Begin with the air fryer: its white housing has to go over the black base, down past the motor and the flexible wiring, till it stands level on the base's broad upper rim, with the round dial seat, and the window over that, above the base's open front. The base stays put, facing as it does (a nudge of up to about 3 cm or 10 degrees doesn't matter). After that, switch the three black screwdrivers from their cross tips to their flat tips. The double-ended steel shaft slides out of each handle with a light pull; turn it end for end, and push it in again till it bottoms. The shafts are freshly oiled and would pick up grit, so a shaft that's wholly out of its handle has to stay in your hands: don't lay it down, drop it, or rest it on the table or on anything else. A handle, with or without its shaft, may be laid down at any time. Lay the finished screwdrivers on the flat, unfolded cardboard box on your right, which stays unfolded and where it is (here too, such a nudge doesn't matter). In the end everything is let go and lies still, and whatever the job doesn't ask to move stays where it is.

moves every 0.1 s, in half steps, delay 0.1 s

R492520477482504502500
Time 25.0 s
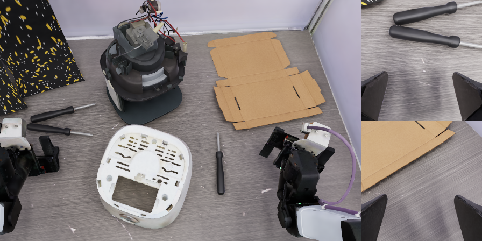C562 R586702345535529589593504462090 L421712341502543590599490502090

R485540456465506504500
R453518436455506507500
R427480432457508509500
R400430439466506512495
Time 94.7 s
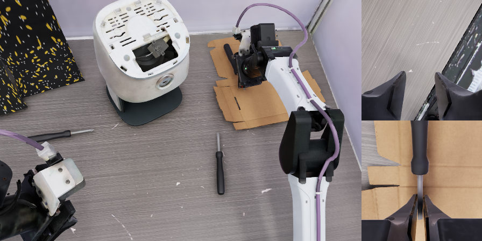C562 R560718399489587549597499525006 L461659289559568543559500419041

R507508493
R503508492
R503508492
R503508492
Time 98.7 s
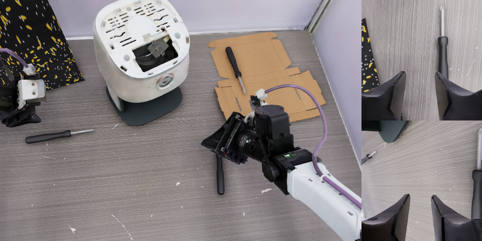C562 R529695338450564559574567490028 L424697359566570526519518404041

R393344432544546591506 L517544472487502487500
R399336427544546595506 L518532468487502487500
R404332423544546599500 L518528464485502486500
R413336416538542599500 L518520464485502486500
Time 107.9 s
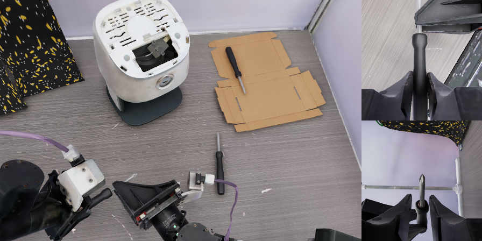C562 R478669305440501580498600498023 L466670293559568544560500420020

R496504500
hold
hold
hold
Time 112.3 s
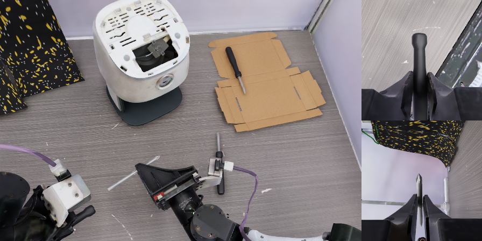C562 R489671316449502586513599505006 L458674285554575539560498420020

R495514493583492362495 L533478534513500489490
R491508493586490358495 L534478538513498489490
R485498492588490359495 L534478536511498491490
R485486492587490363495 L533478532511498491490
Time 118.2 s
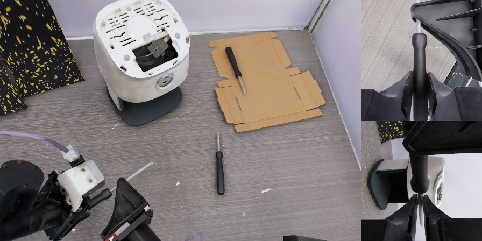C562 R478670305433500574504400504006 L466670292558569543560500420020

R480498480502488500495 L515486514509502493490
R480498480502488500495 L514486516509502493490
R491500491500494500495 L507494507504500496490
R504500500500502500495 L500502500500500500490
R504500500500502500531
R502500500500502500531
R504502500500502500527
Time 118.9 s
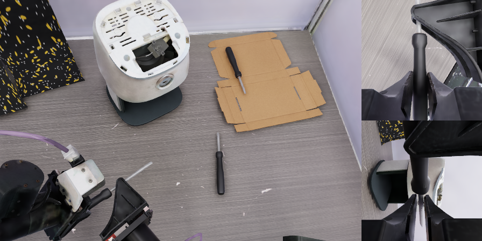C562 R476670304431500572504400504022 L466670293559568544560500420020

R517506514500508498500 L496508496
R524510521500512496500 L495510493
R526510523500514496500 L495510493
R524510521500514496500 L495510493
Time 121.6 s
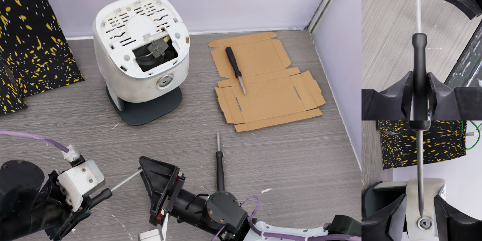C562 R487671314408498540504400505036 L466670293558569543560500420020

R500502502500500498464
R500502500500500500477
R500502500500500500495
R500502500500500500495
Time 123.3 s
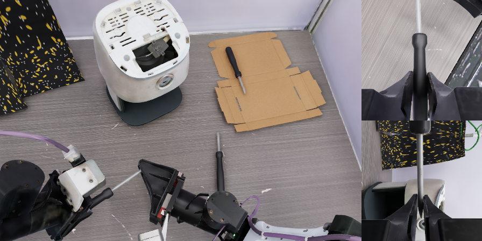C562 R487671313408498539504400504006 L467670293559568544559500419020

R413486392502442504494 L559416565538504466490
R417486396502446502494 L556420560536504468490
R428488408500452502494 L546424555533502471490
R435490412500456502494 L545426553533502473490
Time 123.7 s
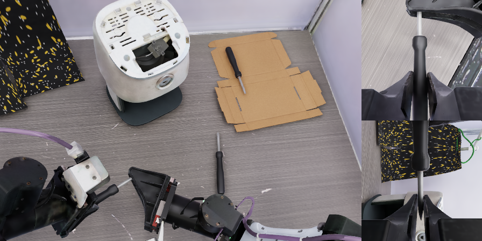C562 R482670309405496531505400503006 L470669295562564545558500419020

R435488414500456502494 L545426551533502471490
R437488415500456502494 L545426553533502473490
R437488415500456502494 L545426553533502473490
R437488415500456502494 L545424553533502471490
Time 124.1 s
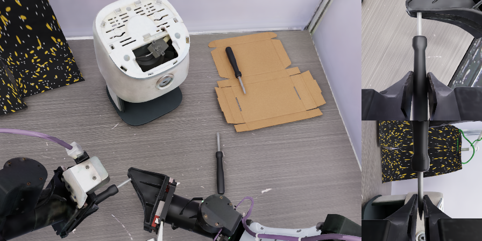C562 R482670308405497531505400503006 L469669295562564545558500419020

R437488415500456502495 L545424553533502471490
R437488415500456502495 L545424553533502471490
R418486403500464502495 L537432546529500477490
R397486390500472502495 L530442537524500481490
R422490423498488500495 L512462519513498489490
R452488463498500500494 L503478508507498495490
R479484490500504502494 L505482509505500494490
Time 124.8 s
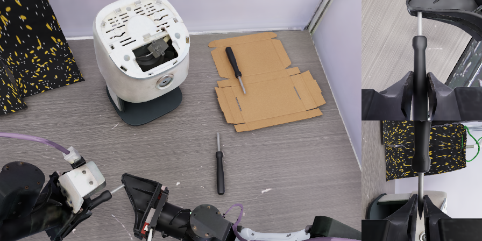C562 R479672306407499536503400505006 L466671292559568544559501419020

R497488512500512500494 L502492504500498500490
R495488510500508500494 L501492506500498500522
R493488507500506500494 L503492506500498500522
R493488507500506500494 L503492506500498498521
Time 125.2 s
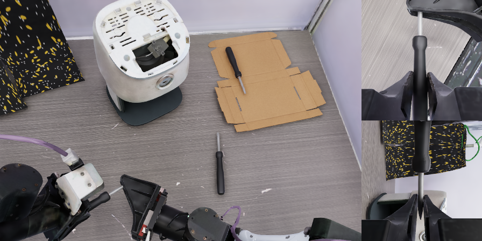C562 R479672306407500538502400505006 L466671292559568543559501419030

R491480505502504504494 L503492506
R492474503503504506494 L503492506
R490472501503504506494 L503490506
R490472501503502506494 L503492506
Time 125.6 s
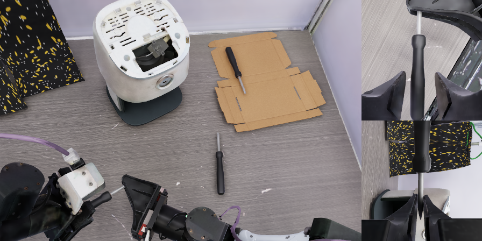C562 R479674307408502540500400506006 L466671292558569543559501419041

R501482506503498508494 L493482493496500502500
R517496514501496506494 L480472478494502503500
R563538531489508495494 L471450471494502503500
R604574545478520483494 L463440466494502503500
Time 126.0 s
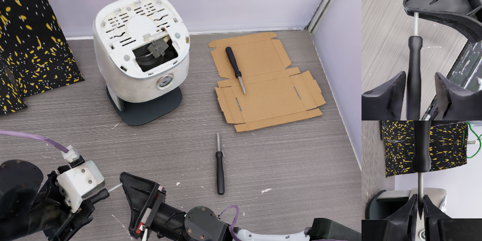C562 R478672307408500540502400505006 L466669292558569543559500419041

R653598533461538472494 L471446473498500502500
R679604515449548466494 L478456481502502500500
R676580511440548475494 L486484484
R669572522435548485494 L487498489
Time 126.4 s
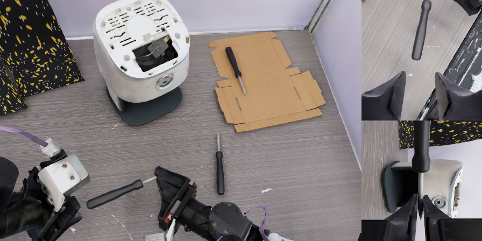C562 R499677313417512554496401516006 L463658290559567545560500420041

R655582553424550494494 L491504489
R641598570413550501494 L491502491
R628600582407550506494 L493502491
R617576589410550516494 L493502491
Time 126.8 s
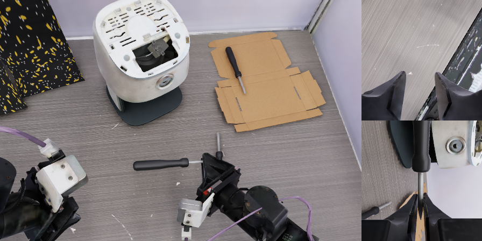C562 R525680325436527572506409540006 L462658290559568544560500420041

R613562591413552523494 L495500493
R615562591415554525494 L494498495
R609568588414560531494 L498498498
R603572588416568535494
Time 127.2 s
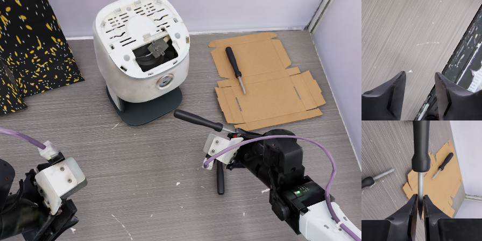C562 R545684344458549576531429563006 L461659289559568543559500419041

R589580584417576541494
R580586579417584545494
R574592574417590545495
R573592568417594543494
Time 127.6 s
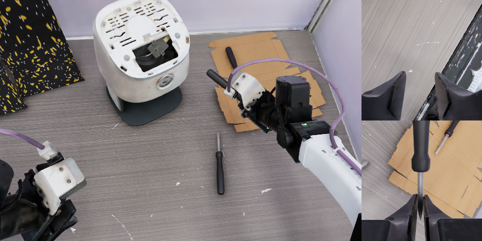C562 R558690361473566570560455566006 L461658289559568543559500419041

R571584570423588540494
R567578568430584537494
R554570560445564528494
R541568549457548524494
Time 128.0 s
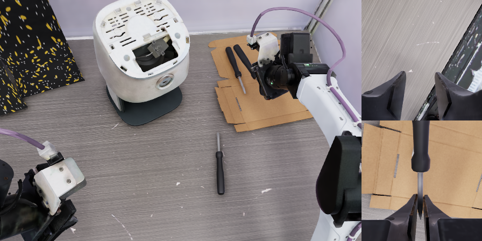C562 R570699383486582556591487540006 L461658289559568543559500419041

R523568527468532517494
R514570520476522514494
R506574515481514508495
R504578519485510506494
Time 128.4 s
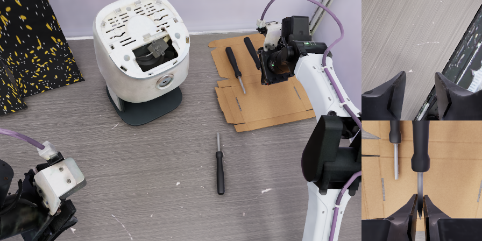C562 R573705394489585551596496527006 L461658289559568543559500419041

R502582518487506505494
R500584516487506505494
R499574510487504505495
R497562506489504505494
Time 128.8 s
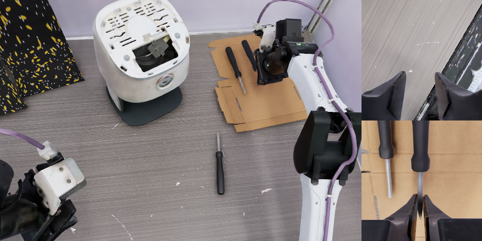C562 R573714399490586549597498525006 L461658289559568543559500419041

R500544496491502505495
R501532490491502505495
R501526488492502503495
R499526488492502503495
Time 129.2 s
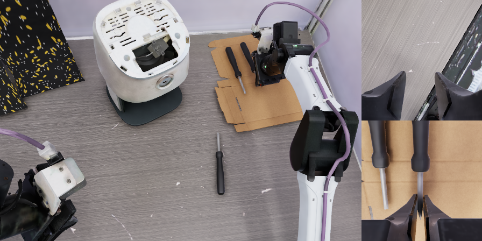C562 R573717400490587549597498524006 L461658289559568543559500419041

R499526488492502503494
R503526488492502503495
R501524490492502503495
R499522490494502503495
R497512492496502504495
R499506492
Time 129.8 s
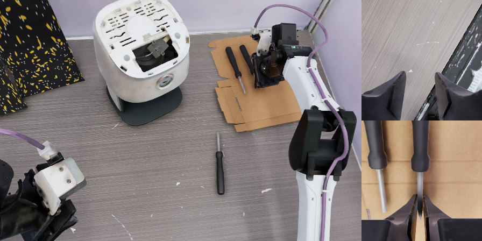C562 R573720400490588547597499524006 L461658289559568543559500419041

R499506492
R499506492
R499506492
R499506492
R499506492
R499504492496500502516
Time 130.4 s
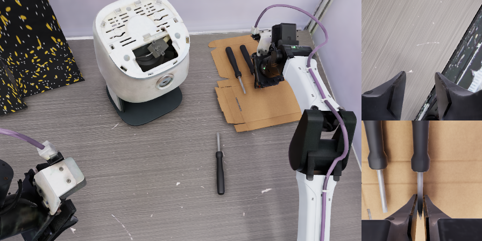C562 R573720400490588547597499523006 L461658289559568543559500419041

R499504492494498501516
R502488484494498501514 L520490522502480482500
R506472479494500499500 L541478545502462464500
R509432475500502498500 L580476563499438436500
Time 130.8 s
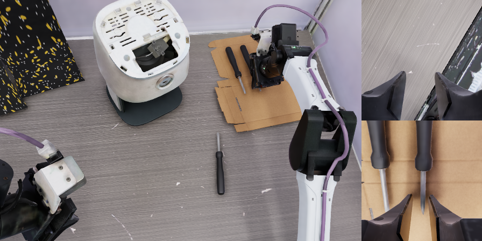C562 R572720399489588547597500523020 L463658290560566545561499421041

R509390469506504499500 L607480574495424413500
R494366459522510502500 L625488570491420398500
R480348460542518505500 L628486566488418390500
R455368435551522508507 L617478555482424385500
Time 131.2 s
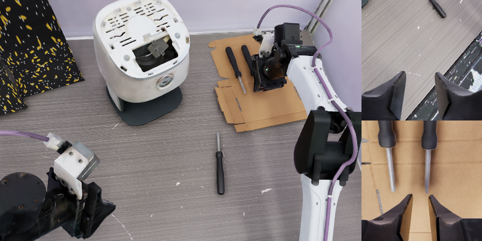C562 R572714391488589545598502521020 L478662295563550559576474440041

R433392428557526508507 L606476544477432383500
R415420414557526508508 L581466529473444376500
R407436407553526508500 L565460515472452372500
R416440404551530510506 L548450505472458370500
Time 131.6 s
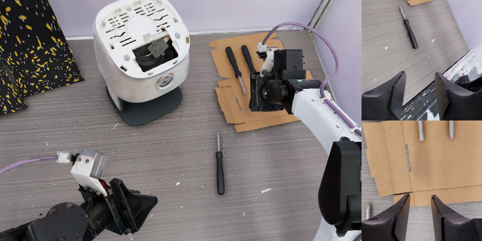C562 R563705370490581558599504512029 L495667298563530572568434467041

R428438408553534510500 L538446500470462368500
R432438406553536510507 L528460497471466380500
R430442402551536510500 L521472496472470390500
R431450416547528511505 L513488493475476415500
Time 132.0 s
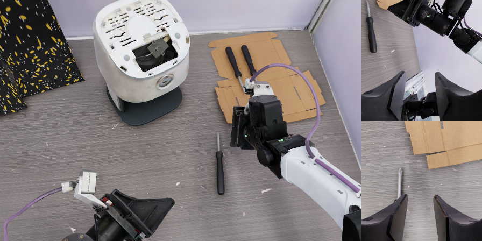C562 R550702347494571570600506503035 L504667295562509578530405488041

R433456428545522513500 L509498493479480433500
R456486463533514510500 L503506494486486458500
R473514487525510507500 L503518494490492479500
R495526506514508502500 L496514500495494491500
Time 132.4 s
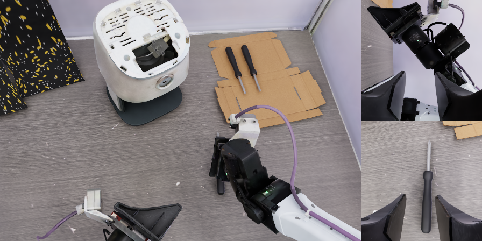C562 R538701333492560579599510502038 L509670292558502582505400499041

R507530507508508497500 L492510501496496496500
R505512511506506497500 L490508501
R502496514510506499500 L492510501
R500488516510506499500 L492514501
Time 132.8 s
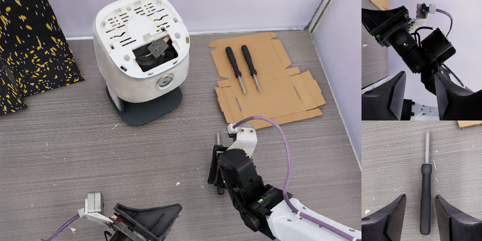C562 R539707331494561579600509501038 L509670292557500582500400500041

R500488514510506499500 L492514501
R503490512508506497500 L494514499
R503490512508504497500 L496510500
R501492510506504497500 L498506500
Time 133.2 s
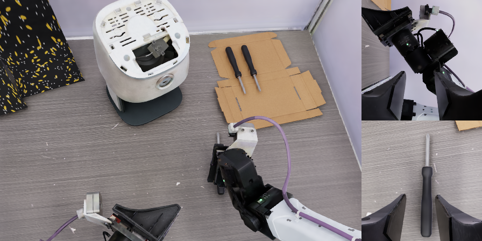C562 R539707332494559580600510500038 L508671292556501583501400501041

R499494506
R500496504
R500496502
hold
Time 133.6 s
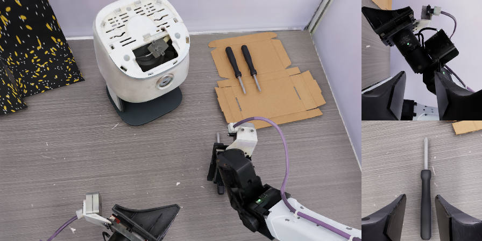C562 R539706333496557582600509498038 L508671292556501583501400501041

hold
hold
R500514500496500498506
R502528498490500495506
R505544494487502493506
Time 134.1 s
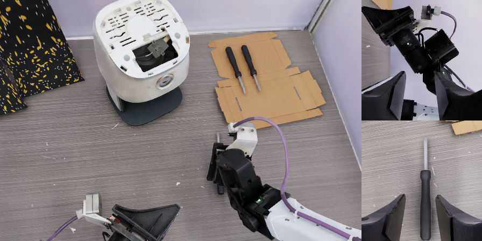C562 R539706333497557582600509498040 L508671292556501583501400501041

R507552493485502490500
R507550493485500490500
R507548491485500490500
R505536494489500493500
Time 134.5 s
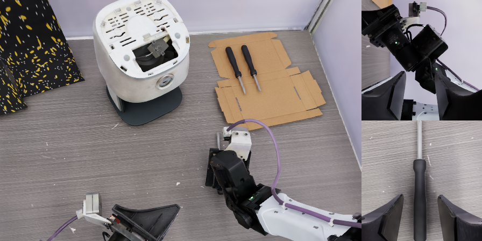C562 R541716331501565576600502498045 L508671292556501583501400501041

R502524498492500495500
R500510502496500498486
R502510498494500497486
R502510496494500497490
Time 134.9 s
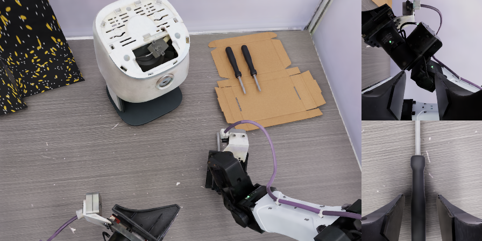C562 R541719331502566575600500497038 L508671292556501583501400501041

R503510494492500497500
R503510494492500497500
R503510494492500497500
R503510492492500497467
R505510492494500497467
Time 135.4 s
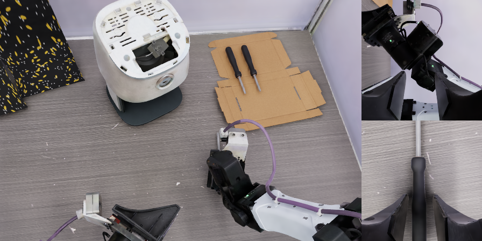C562 R540719331502566575600500497027 L508671292556502583502400501041

R505510490494500497480
R505510490494500497481
R505510490494500497481
R505510490494500497481
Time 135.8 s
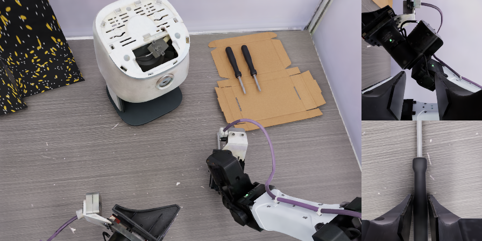C562 R540719331502566575600500497019 L508671292556502583502400501041

R515500477487498493490
R522492466481498488490
R517456458479488488490
R507424451479476488490
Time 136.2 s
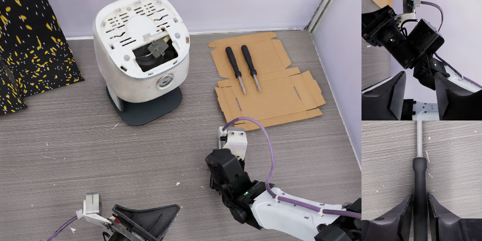C562 R541719331504568573600498497019 L508671292556502583502400501041

R483392430486444496490
R459366419493416505490
R445354397500394514490
R439354381500382516490
